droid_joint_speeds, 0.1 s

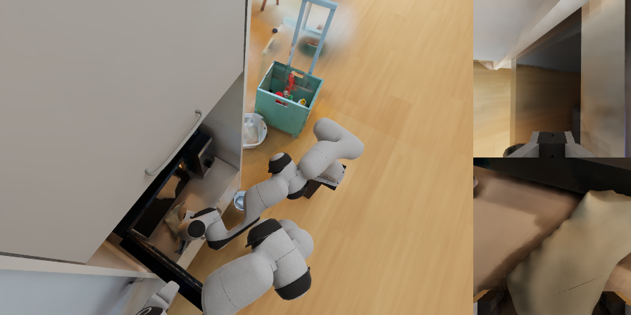R joints 79 76 -36 -44 19 131 87, 426 439 454, 40 12 -91, 33 -94 2, 77. L joints 3 -5 58 -115 -12 82 107, 246 653 726, 0 -56 -83, -1 -83 56, 0. Camera 74 488 1789, 23 -36 -90, -85 -53 0

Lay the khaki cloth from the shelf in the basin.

[-0.03, 0.06, -0.01, 0.11, -0.02, -0.06, 0.02, 0.00, 0.00, 0.00, 0.00, 0.00, 0.00, 0.00, 0.00, 1.00]
